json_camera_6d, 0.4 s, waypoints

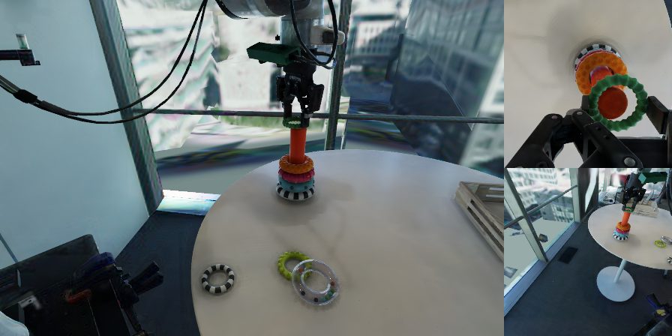R 108 -116 662, 2 87 49, -52 -41 75, 62. Camera 428, -3 -88 -48
{"arm": {"position": [0.108, -0.116, 0.662], "rotation": [-0.856, 0.268, -0.443, -0.517, -0.411, 0.751], "gripper": 0.062}}

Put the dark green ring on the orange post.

{"arm": {"position": [0.114, -0.117, 0.659], "rotation": [-0.865, 0.261, -0.428, -0.501, -0.403, 0.766], "gripper": 0.022}}
